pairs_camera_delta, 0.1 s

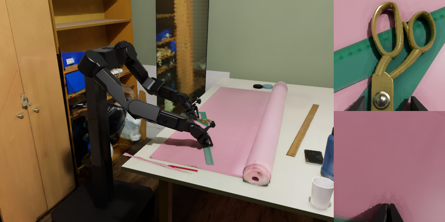R 252 191 1754, 70 63 34, 15 34 -93, 3. L 207 48 2142, 58 81 -1, -44 30 -84, 40. Camera 796, 0 -94 -34

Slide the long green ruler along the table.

R: position x=-12 y=+6 z=+5 rotation rx=+0.2 ry=-1.1 rz=+0.5 grip=+1 | L: position x=+2 y=-10 z=-1 rotation rx=+0.2 ry=-0.5 rz=-0.5 grip=+2
